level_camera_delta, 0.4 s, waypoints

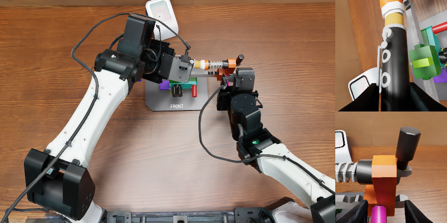R 181 740 342, -2 35 94, 100 -1 2, 37. L 7 687 374, 50 74 45, -21 61 -77, 31. Camera 896, 0 95 31, 100 0 0

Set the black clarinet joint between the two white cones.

R498504519501499500501 L498501500500499500469
